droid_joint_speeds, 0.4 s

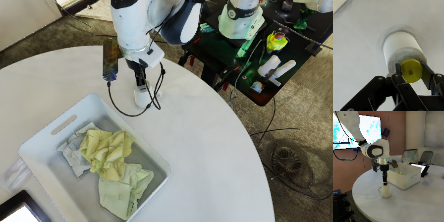R joints -5 16 3 -134 -1 150 -147, 514 -20 121, 0 0 -100, -58 -82 0, 35. Camera 745 374 773, -30 -34 -89, -75 67 0

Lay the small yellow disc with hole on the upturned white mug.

[0.00, 0.01, 0.01, 0.00, 0.00, 0.02, 0.01, 0.38]
